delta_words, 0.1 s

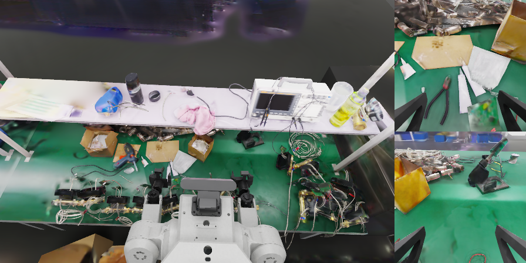R 303 1302 539, 0 36 93, 100 0 0, 89. L -187 1337 541, 11 49 86, 99 -6 -9, 89. Camera 1502, 2 84 54, 100 -3 0

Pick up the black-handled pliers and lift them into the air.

R left 1 up 2 away 1 L left 22 down 21 away 8 tipnear 8 cw 3 close 1
